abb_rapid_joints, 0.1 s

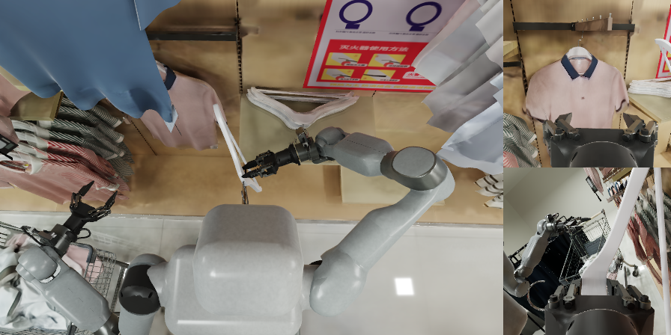R joints 54 48 -123 97 110 7 -65, 363 -2 234, -28 92 -26, 83 10 -55, 43. L joints 92 -70 -101 -118 -22 31 76, 296 450 255, 89 -36 -28, -37 -93 1, 89. Camera -9 -47 1312, 34 2 -94, 2 -100 -1
T_ROB_R: MoveAbsJ [53.7,47.7,-123.1,96.6,109.5,7.1,-64.8], vmax, fine, tool0;
T_ROB_R: g_MoveTo 42.7;
T_ROB_L: MoveAbsJ [92.4,-70.1,-101.5,-117.9,-22.4,31.0,76.4], vmax, fine, tool0;
T_ROB_L: g_MoveTo 89.4;

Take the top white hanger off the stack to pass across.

T_ROB_R: g_MoveTo 0.0;
T_ROB_L: MoveAbsJ [92.3,-70.1,-100.9,-117.9,-22.3,30.9,76.0], vmax, fine, tool0;
